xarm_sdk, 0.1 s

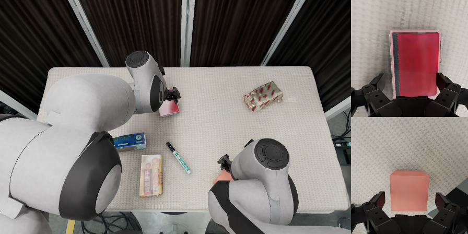R 292 -201 93, -1 0 -100, -69 -73 1, 85. L 592 48 20, 4 -20 -98, 24 -95 20, 85. Camera 178 -8 872, 39 1 -92, 3 -100 0
right.set_servo_cartesian([292.5, -201.3, 92.8, 179.5, 0.1, -43.5])
right.set_gripper_position(849)
left.set_servo_cartesian([592.0, 47.9, 20.2, 168.2, 0.6, 14.1])
left.set_gripper_position(847)

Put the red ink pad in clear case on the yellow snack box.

right.set_servo_cartesian([292.7, -201.3, 92.7, 179.5, 0.1, -43.5])
right.set_gripper_position(850)
left.set_servo_cartesian([595.2, 33.9, 15.1, 168.4, 1.1, 15.5])
left.set_gripper_position(850)
